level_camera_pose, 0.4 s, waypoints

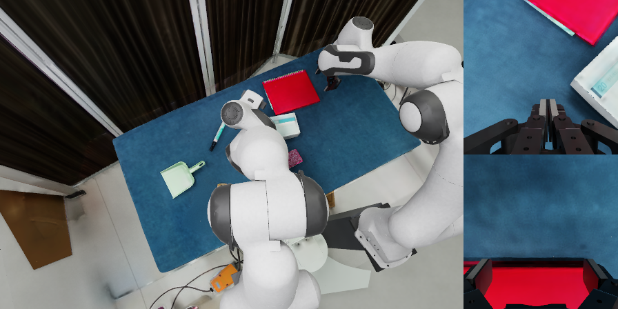R 387 1077 657, -10 99 -4, 34 0 -94, 80. L 78 1047 471, 24 90 36, 84 0 -55, 1. Camera 1135, 0 96 29, 100 0 0
R597769414490599496534500406080 L519762368524590536584500445001

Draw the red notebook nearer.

R597776414491600496534500406080 L520761368524590537584500445000
